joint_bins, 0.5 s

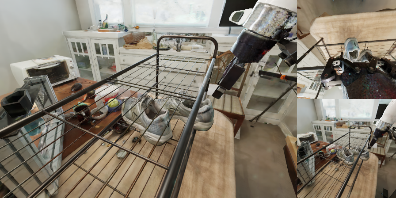R joints 0 -27 4 -157 1 148 4, 445 33 289, 31 1 -95, 1 100 1, 88. Camera 431 454 483, 46 -72 -52, -85 -53 -1

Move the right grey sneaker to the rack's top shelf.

126 128 135 103 124 185 134 255
